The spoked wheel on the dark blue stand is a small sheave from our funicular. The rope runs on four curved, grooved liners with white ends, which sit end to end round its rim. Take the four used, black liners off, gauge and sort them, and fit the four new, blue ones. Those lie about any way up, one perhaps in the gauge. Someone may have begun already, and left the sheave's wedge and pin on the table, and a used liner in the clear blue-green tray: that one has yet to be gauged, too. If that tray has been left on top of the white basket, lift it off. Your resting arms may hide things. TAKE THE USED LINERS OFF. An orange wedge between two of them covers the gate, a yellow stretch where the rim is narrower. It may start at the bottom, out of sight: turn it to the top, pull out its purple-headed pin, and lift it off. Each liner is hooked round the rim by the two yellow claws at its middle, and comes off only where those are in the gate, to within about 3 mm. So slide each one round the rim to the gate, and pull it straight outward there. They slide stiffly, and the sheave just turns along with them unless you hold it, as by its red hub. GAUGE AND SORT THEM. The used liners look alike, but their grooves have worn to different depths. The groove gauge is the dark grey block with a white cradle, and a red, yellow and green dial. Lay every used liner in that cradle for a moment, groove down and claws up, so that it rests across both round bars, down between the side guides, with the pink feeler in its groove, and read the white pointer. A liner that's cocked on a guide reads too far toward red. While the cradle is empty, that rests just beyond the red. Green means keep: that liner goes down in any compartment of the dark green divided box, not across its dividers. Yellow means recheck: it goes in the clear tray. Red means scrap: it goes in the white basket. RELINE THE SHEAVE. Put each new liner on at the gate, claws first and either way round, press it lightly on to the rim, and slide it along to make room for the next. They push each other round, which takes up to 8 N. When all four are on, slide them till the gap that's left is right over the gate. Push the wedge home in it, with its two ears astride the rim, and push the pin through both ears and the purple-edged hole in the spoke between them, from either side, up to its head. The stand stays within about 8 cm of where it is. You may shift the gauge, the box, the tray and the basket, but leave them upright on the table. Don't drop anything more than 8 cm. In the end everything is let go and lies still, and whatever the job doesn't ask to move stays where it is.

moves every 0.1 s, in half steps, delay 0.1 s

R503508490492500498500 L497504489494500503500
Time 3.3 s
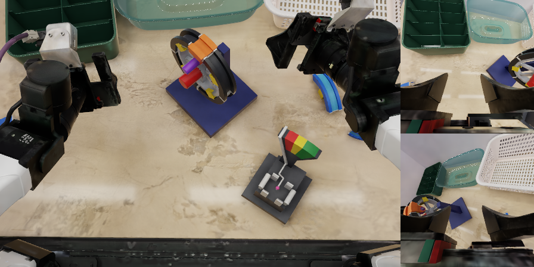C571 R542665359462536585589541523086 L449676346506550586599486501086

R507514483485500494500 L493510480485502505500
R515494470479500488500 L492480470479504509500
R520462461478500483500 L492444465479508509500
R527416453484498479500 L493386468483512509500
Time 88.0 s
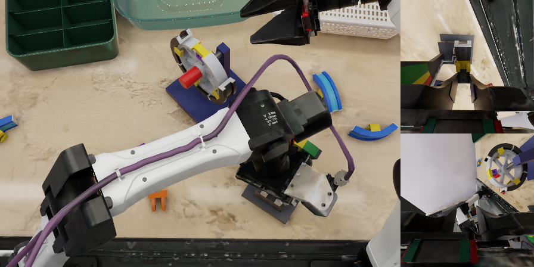C571 R518629342406535505533593482054 L529686297527594480444499417030

L514494504497504494490
L514494504497504494490
L514494504497504494490
L509498501496502495490
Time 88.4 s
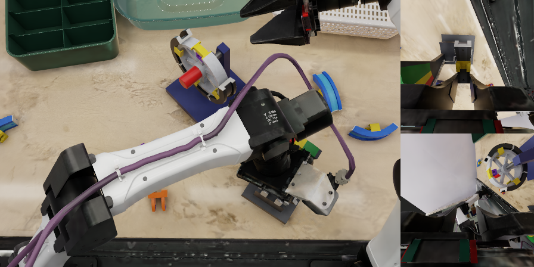C571 R518629342406535505533593482054 L530686298528594481444500417030

L504502498495502497490
L503502495495502497490
L504502493
L503502495
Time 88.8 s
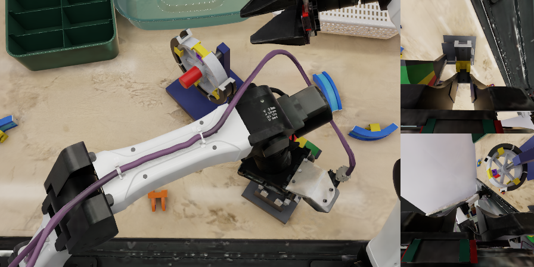C571 R518629342406535505533593482054 L531685298529593480443500418030

L502502497
hold
hold
hold
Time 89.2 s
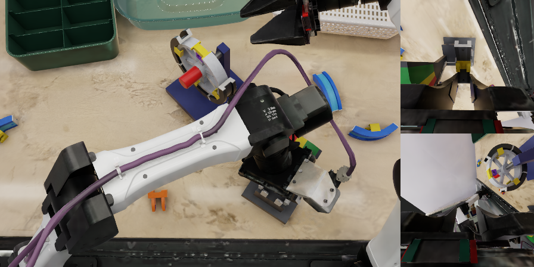C571 R518629342406535505534592482054 L531685298530593479443500418030

L498504499
L497504498
L497504498
L499504495
L499506490498502503490
L503506488
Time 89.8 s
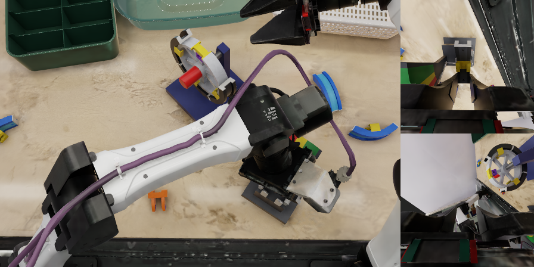C571 R518629342406535505534592482054 L531686298531593479443500418030

L505508487
L504508489
L505504491
L505500491
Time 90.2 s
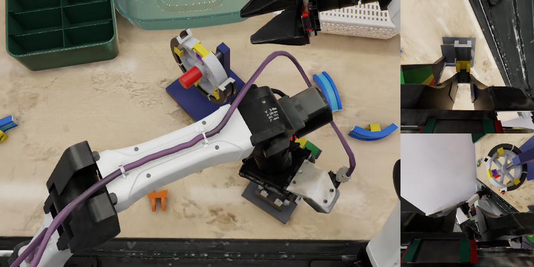C571 R518629342406535505534593482054 L531687298530593478443499418030

L505498491
L505498491
L505498491
L505498491
L504496493
L503496495
L503494499
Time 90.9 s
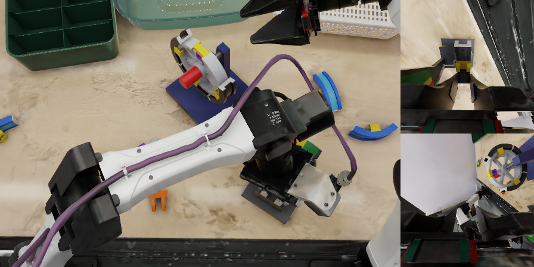C571 R518629342406535505534593482054 L532687297529593478442498419030

L501496503
L501496503
hold
hold
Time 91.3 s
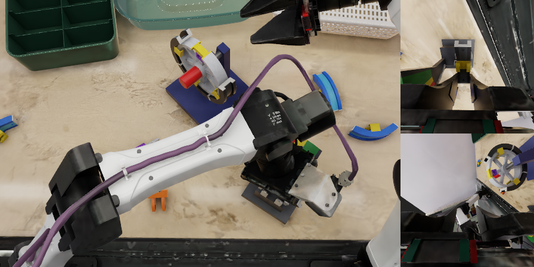C571 R518629342406535505534593482054 L532687297529593478442499419030

hold
L499500502
L501502503
L501508505
L499514506
L499514506
L495516504
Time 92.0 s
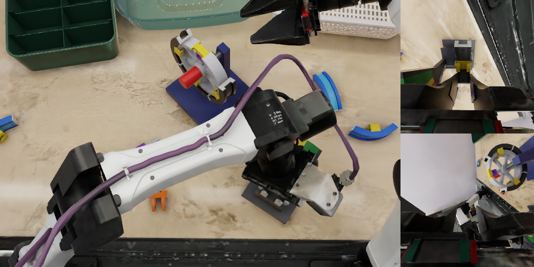C571 R518629342406535505534593482054 L533687297529593478442499418030

L495520501
L495520501
L493518500
L496510502
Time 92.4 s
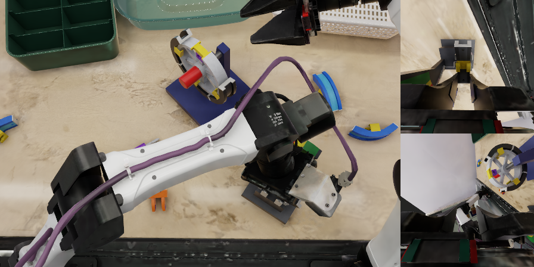C571 R518629342406535505534593482054 L532689297529593478442498418030

L496508502
L496506502
L495508501
L495504501
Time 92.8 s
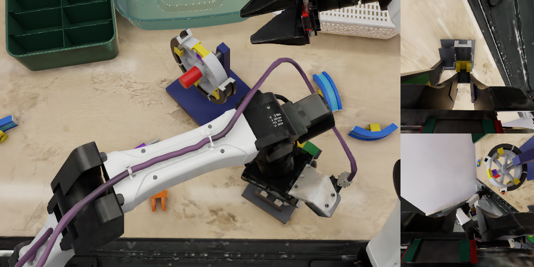C571 R518629342406535505534593482054 L532690297529593478442498418030

L495504501
L496504500
L496502500
L496502500
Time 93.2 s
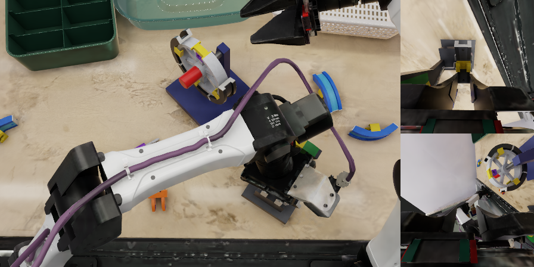C571 R518629342406535505534593482054 L532690297530593478442499418030

L497502501
L496502500
L496502500
L497502501
L497502501
L496502500
L498502499499500502514
L500502496499502502513
L499502495499502502511
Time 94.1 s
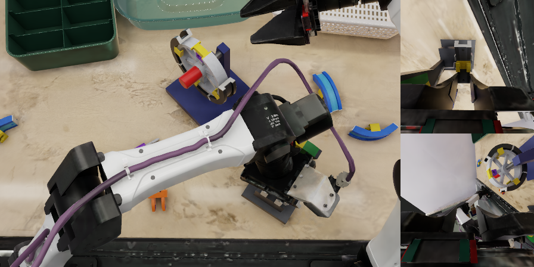C571 R518629342406535505534593482054 L532690297530593478442499418036

L500502493
L492496493498500503500
L486488492496500507500
L489466496
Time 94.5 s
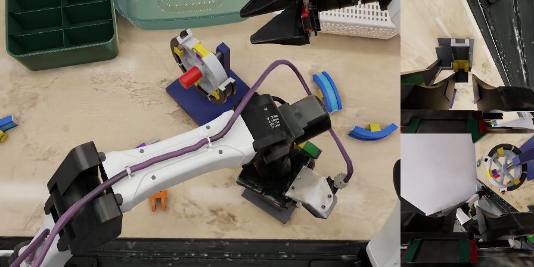C571 R518629342406535505534593482054 L531691296528593477442497418042

L494448499499504502500
L487434515502504497500
L476436530503506495500
L472454532502502497500
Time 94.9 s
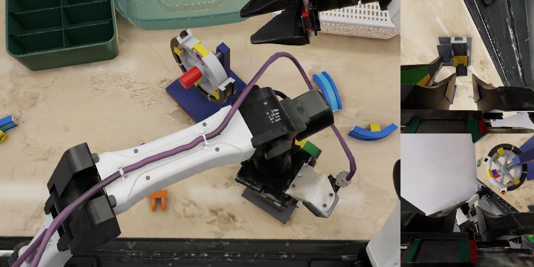C571 R518629342406535505534593482054 L529685297527593476441496419042

L478456531501500494500
L491454520503500490500
L496454514504500489500
L499452513504500486500
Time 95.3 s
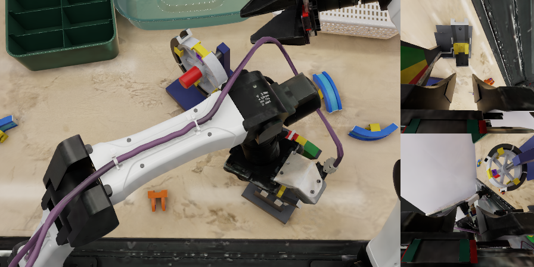C571 R518629342406535505534593482054 L524685301524594476442493419042

L495450516504500486500
L497454512504500486500
L501458505503500488500
L503464499502502489500
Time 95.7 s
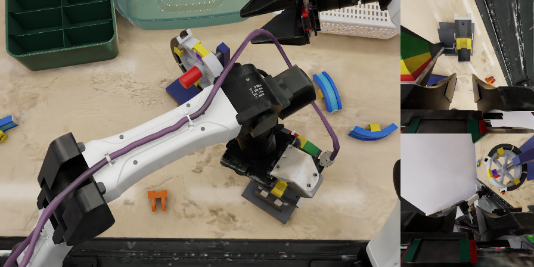C571 R518629342406535505534593482054 L523683303526594477443496418042

L505468496501502491500
L505470496501502491500
L505470496501500491500
L505470499501500491500
L505474499501500494500
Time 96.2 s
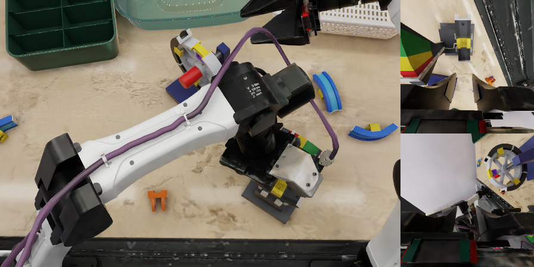C571 R518629342406535505534593482054 L523682303527593477442496418042

L504484500
L505494503
L503500502
L503502502
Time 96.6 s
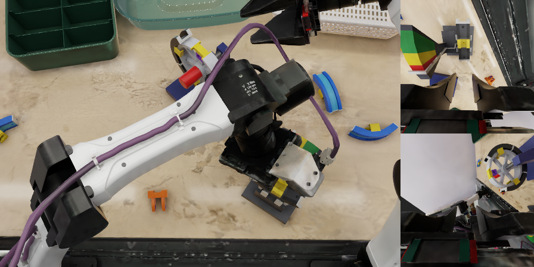C571 R518629342406535505534593482054 L524679303529593477442498418042

L503502502
L503502502
L502506501
L500510500
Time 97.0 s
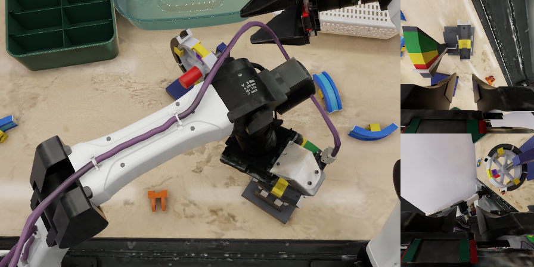C571 R518629342406535505534593482054 L524678303530593478442499418042

L498510499
L498510499
L498510499
L503502502499496497508
L510494503500492493508
L519466511500486479506
L527438520502478464500
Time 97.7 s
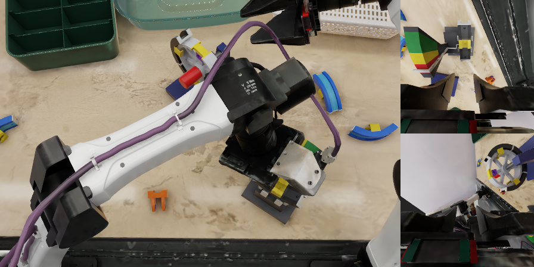C571 R518629342406535505534593482054 L524678303531593478443499418049

L526438519504480465500
L523422525504476456500
L523416527506472450500
L519426527506468446500
